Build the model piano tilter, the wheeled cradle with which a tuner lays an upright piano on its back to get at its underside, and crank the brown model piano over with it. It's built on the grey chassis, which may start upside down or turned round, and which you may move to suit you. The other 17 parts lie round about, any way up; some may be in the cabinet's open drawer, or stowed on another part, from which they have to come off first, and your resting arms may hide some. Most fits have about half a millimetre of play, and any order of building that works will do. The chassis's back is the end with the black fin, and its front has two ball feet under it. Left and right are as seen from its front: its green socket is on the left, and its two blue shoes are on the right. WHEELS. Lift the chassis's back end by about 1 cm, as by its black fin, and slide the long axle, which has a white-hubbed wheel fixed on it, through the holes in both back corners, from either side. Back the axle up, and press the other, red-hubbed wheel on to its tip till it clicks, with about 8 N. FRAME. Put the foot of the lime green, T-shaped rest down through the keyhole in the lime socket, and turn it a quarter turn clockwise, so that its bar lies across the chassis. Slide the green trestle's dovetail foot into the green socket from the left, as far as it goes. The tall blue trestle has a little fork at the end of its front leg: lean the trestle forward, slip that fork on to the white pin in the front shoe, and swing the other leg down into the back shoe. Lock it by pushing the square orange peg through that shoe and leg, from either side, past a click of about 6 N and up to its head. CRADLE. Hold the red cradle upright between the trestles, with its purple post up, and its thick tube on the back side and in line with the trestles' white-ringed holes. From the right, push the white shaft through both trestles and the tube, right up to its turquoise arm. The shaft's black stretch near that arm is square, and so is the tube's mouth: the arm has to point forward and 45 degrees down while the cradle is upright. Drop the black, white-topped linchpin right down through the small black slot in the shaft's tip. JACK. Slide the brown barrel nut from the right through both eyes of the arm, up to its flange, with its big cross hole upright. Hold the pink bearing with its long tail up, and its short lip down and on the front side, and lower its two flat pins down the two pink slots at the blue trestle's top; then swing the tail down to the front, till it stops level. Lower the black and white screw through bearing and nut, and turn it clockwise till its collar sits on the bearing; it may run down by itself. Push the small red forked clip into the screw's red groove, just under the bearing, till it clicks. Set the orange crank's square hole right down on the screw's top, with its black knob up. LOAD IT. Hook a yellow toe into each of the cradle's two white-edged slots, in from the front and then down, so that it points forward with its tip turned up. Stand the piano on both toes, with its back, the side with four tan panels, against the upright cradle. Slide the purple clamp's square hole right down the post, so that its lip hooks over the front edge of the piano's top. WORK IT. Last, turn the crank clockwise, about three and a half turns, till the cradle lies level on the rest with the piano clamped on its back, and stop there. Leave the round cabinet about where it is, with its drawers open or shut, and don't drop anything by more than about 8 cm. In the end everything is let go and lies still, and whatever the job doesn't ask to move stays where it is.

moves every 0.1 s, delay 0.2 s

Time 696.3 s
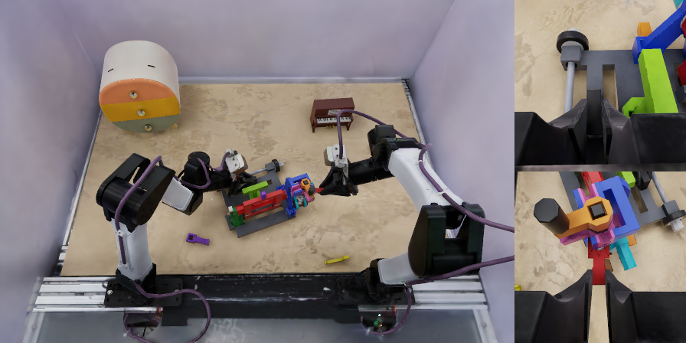C561 R542707349415552500500500600013 L500731374592525531534494406014

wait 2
R499500500
R497500500
R496500500
R496500500500500501490
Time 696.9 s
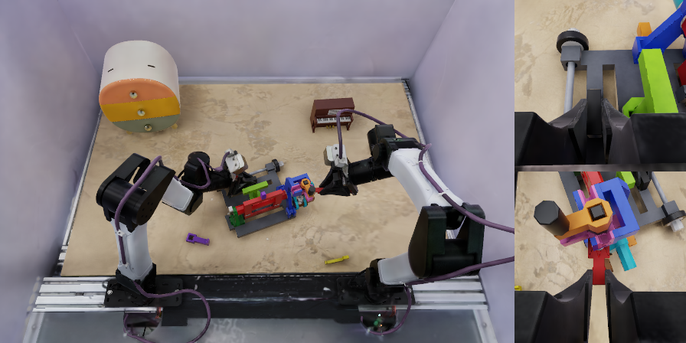C561 R542707349415552500500500600013 L500731374592525531534494406014

R496500500
R496500500
R497499500
R498499500
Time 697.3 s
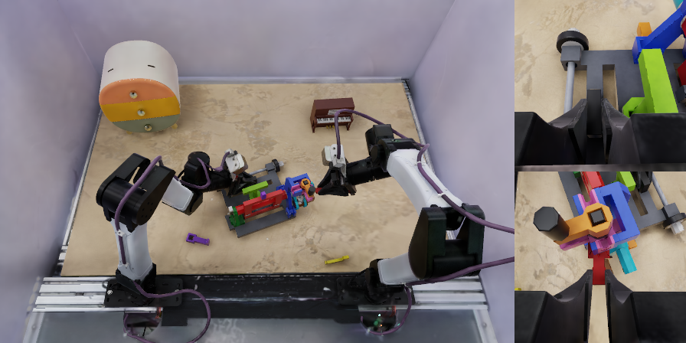C561 R541707349415552500500501600013 L500731374592525531534494406014

hold
hold
R497498500501499502490
R494497499 L501500500
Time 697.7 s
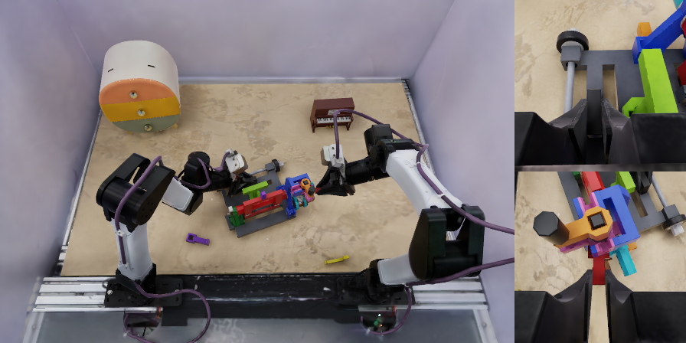C561 R540707349415552500500500600013 L500731374592525531534494406014

R492496499501499503490 L502500499
R491495499500499504490 L502499500501500500490
R491494499500499505490 L502499500
R490493499500498505490 L503499500
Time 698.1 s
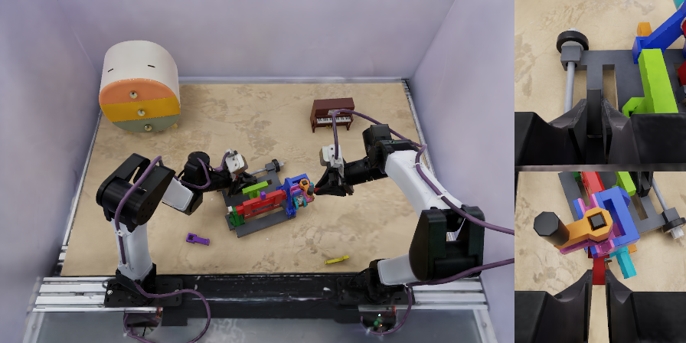C561 R539707349414552500499500600013 L500731374592525531534494406014

R491493498500498505490 L503499500
R491493499500498505490 L503499500
R492493499500498505490 L503499500
R492493499500498505490 L502499500
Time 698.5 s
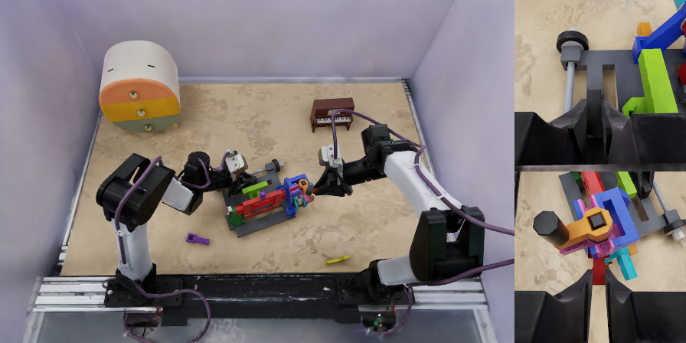C561 R538706349414551499500500600013 L500731374592525531534494406014

R493493499500498505490 L503499500
R493493499500498505490 L502499500
R493494499500499505490 L502499500
R494494499500499505490 L502499500
R495495500500499504490 L502499500
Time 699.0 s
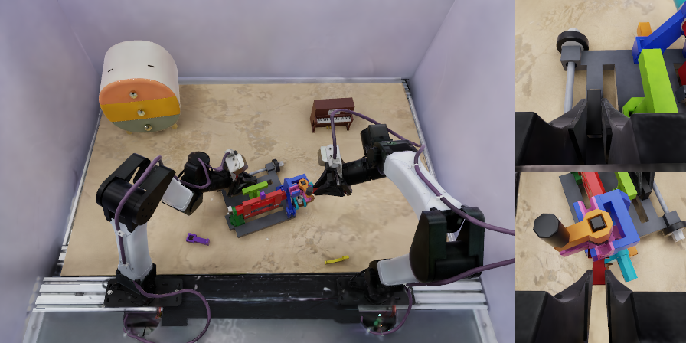C561 R538706349414551499499500600013 L500731374592525531534494406014

R496495499500499504490 L502499500
R497495499500500504490 L502499500
R497495499500500504490
R497495500500500503490
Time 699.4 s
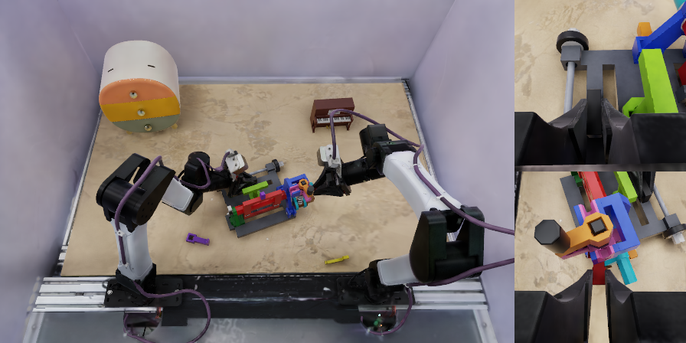C561 R537706349414551499499500600013 L500731373592525531534494406014

R498495500
R498495501
R498496501
R498496501
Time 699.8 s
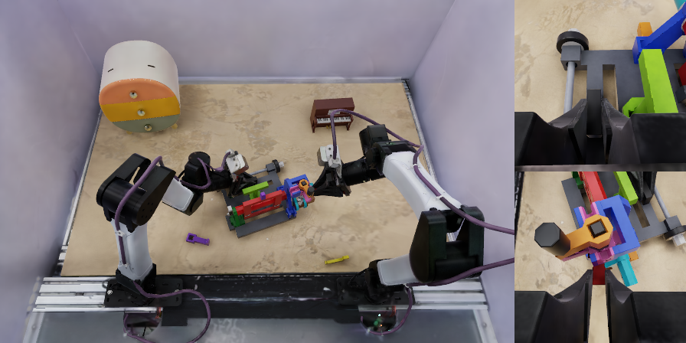C561 R537706348413550498499501600013 L500731373592525531534494406014

R500498501501500500490 L499500502
R502500502502500498490 L498501503
R504502502502500496490 L498501503
R505504502503500494490 L498501502
R505503502502500494490 L498501502
R505503502502500495490 L498501502
R505503502502500495490 L498501502
R505503502502500495490 L498501502
R505503502502500495490 L498501502
R505503502502500495490 L498501502
R505503503503500495490 L498501502
R505503503503500495490 L498501502
R505503503502500495490 L498501502
R504503503502501495490 L498501502
R504503502502501495490 L498501502
R504503502502501496490 L499501501
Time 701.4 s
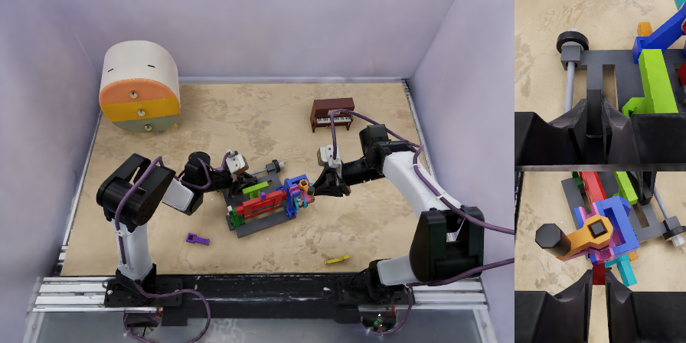C561 R537706348413550498498500600013 L500731373592525531534494406014

R504503502500501497490
R503504502
R503504502
R502504501
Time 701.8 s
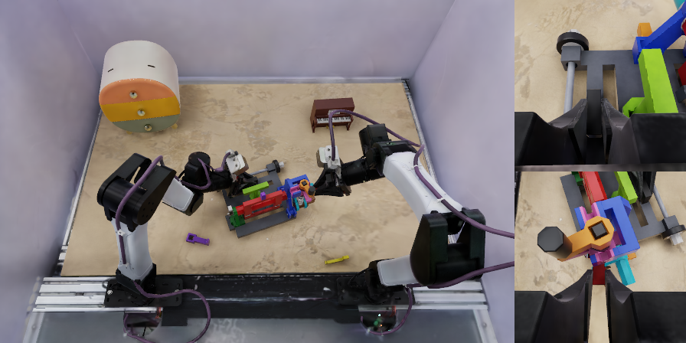C561 R537706348415552499498499600013 L500731373592524531533494406014

R502503501
R502503501
R502503501
R502503501
R501503500
R501503500
R501503500
R501503500
R500502500
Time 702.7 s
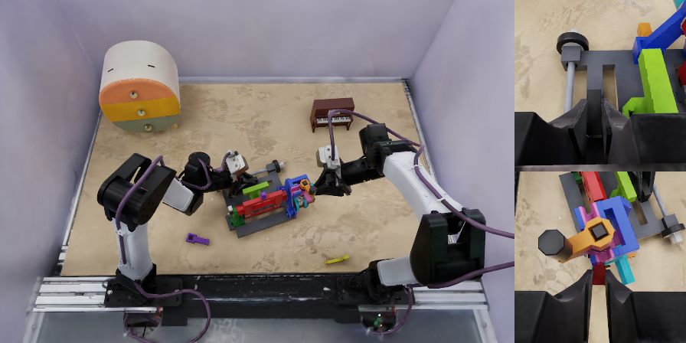C561 R537706349415553499498498600013 L500731373592524531533494406014

R500502500
hold
R501501500500500500514
R501500500501500500509
R501500500501500500508
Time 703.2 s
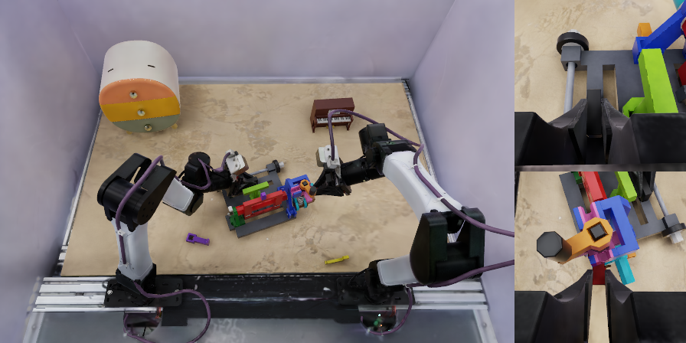C561 R537706349415553499498499600014 L500731373592524531533495406014

R501500500
hold
hold
L500501500499500500514
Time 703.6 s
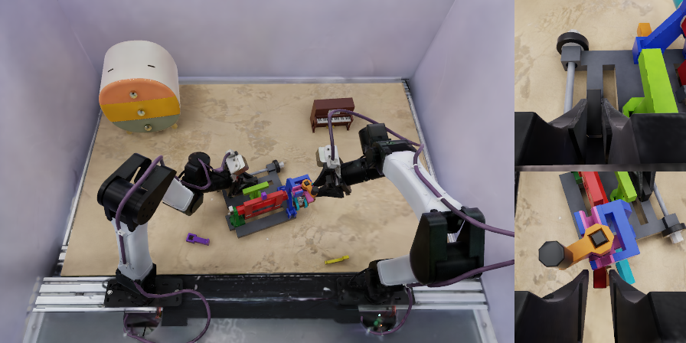C561 R537706349415553499498499600022 L500730373592524531533495406014

L500501500500500500514
L500501500499500500513
hold
hold
hold
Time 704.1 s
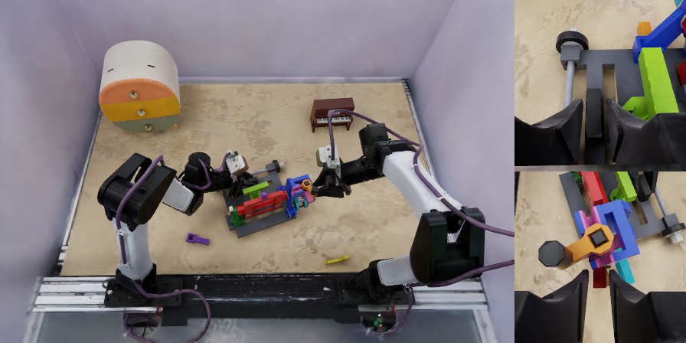C561 R537706349415553499498499600022 L500731373592524531533494406026

hold
R504496500 L499493500
R508492500 L497487499
R516484499499501499500 L495475499
R521479496497501498500 L495461499
R527482487490507492500 L494452500501498499500
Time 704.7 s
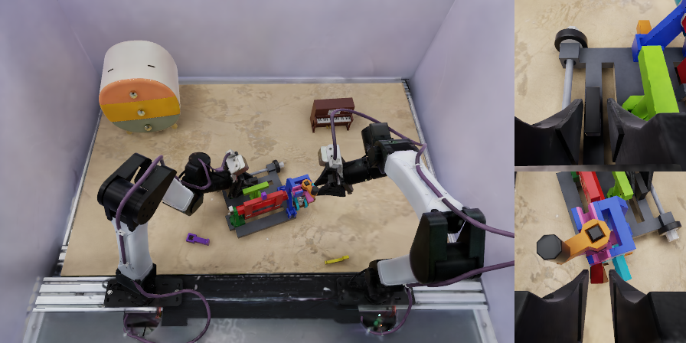C561 R539705350415553501499497600022 L500731373592525530533493406026

R530489478483512486500 L493452500498497500500
R532499470476519480500 L484459500490491502500
R533500466475525476500 L475464502483484504500
R532500469477528477500 L461468503476474506500
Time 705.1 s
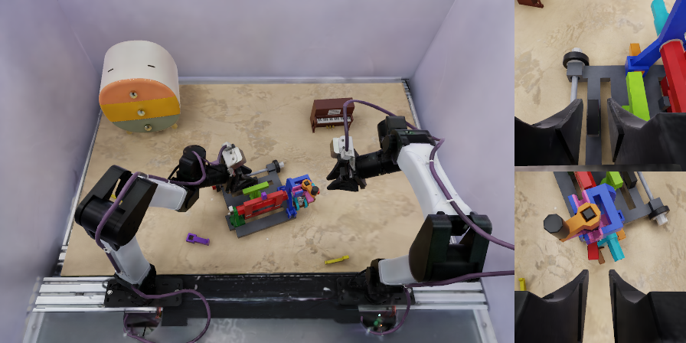C561 R547699350418558505506500600022 L499718372592524531534494406026

R530502472478529478500 L451472502471467507500
R525504478481526483500 L441485500469460508500
R521506482484523486500 L434497497468456508500
R515506487488516490500 L429511494469452509500
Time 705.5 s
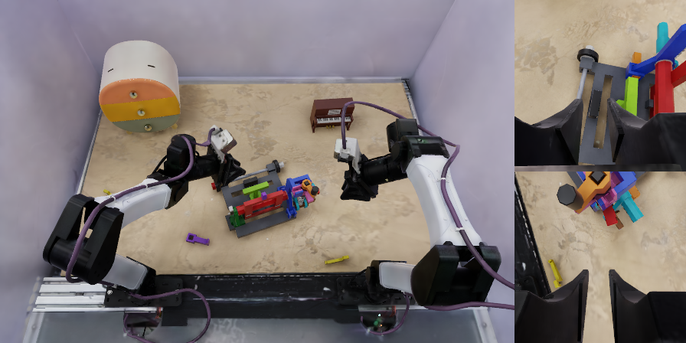C561 R554697342433573511529513595022 L490706373583532545552479417026

R510505491492511493500 L426516493471451509500
R506505492493507496500 L423517493475449509500
R504505494495505497500 L421516493479448509500
R504504494496503497500 L420517492484447509500
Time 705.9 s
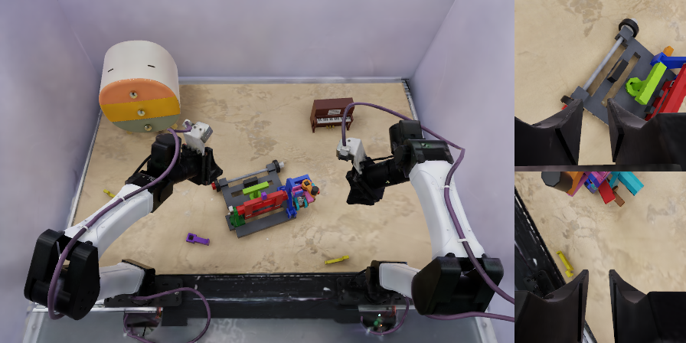C561 R557697340441579513543517589022 L471708372557553563582466454026

R503504494496503498500 L419519491487446510500
R502504495497502498500 L417521489490446511500
R501503495497501499500 L415526486491445512500
R501502497 L414526484493445514500
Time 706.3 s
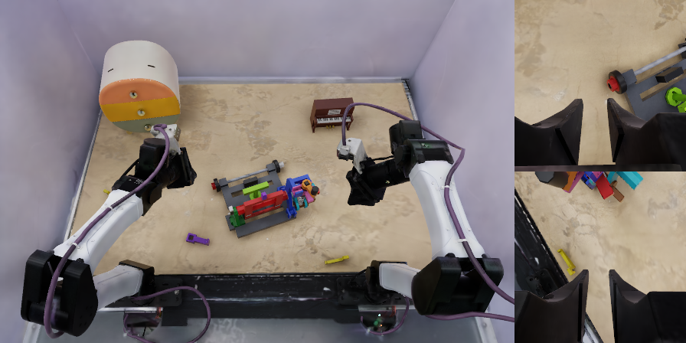C561 R558698339443581513546518587022 L448714371516568572595469509026

R500501498 L414524484496445516500
L414522485499446518500
L413523483500446519500
L419519484502450520500
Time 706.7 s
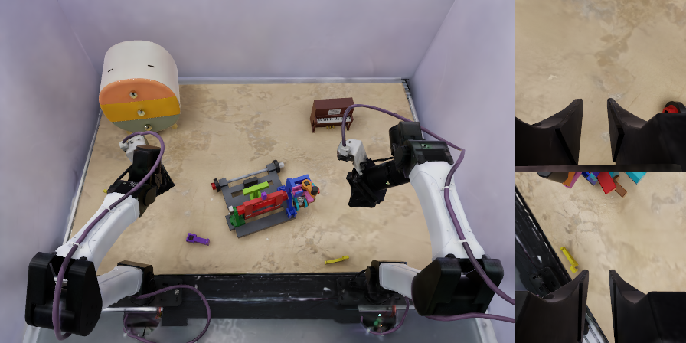C561 R558698338443582512547520586022 L428721368479572566584479550026

L427511488505455520500
L442504492506464519500
L452499493507471517500
L467495495506481513500
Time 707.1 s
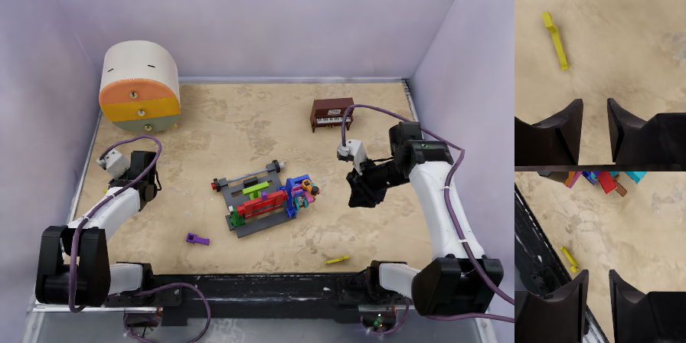C561 R558698338443582512547520586022 L405730363440567543553493584026

L477493496504488510500
L484492495502492508500
L487494495501494507500
L488495494500495506500
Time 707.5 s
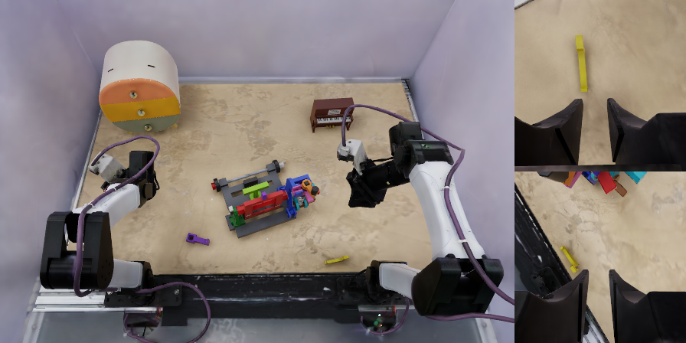C561 R558698338443582512547520586022 L400730363431562539543492590026

L489495494499496506500
L490497494499496505500
L493498495499497504500
L496499496499498503500
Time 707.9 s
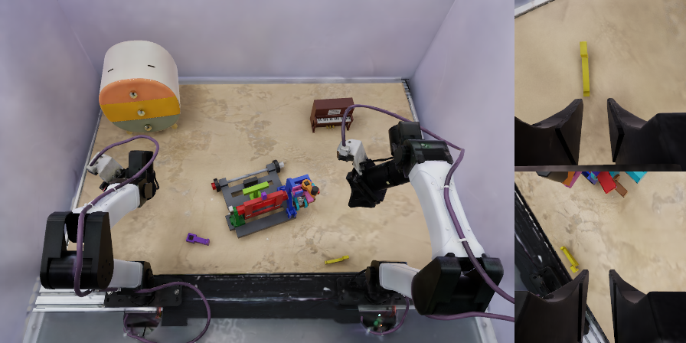C561 R558698338443582512547520586022 L398729363429559537541492591026

L498500497
L500501498
L501502499
L502502499
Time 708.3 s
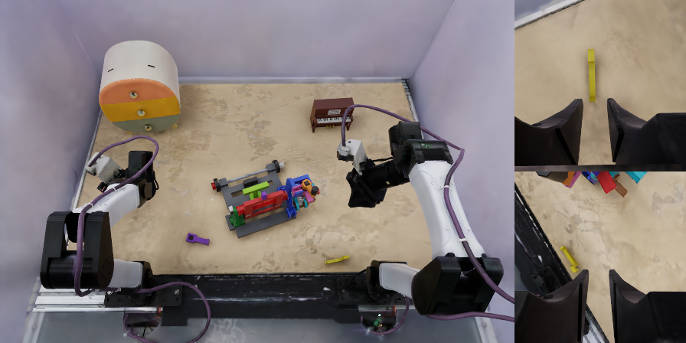C561 R558698338443582512547520586022 L396728362426557535539494592026

L502501499
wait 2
L498507501
L494513502499501500500
L494512503
L492512506
